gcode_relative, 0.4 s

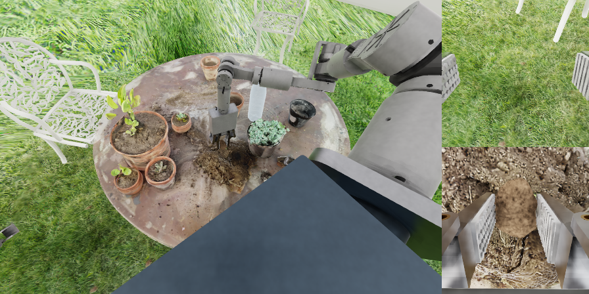R 449 -351 69, 0 -1 -100, -26 -96 1, 31. L 602 450 41, 73 2 -68, 2 -100 -1, 81. Base. Head -36 54. Camera 47 -36 777, 45 -35 -82, -59 -81 1

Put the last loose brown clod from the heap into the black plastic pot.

T1 G91 G1 X1.8 Y-12.8 Z17.9 A0.1 B0.3 C2.0 S29.2
